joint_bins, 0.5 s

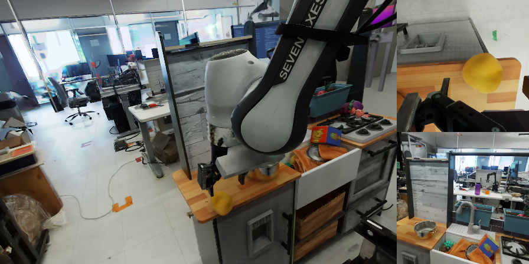R joints 16 51 4 -103 -25 164 44, 618 240 93, 17 1 -98, 4 100 1, 89. Camera 239 429 440, 87 -31 -37, -39 -91 -15

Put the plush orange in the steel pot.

128 128 128 128 129 128 127 255
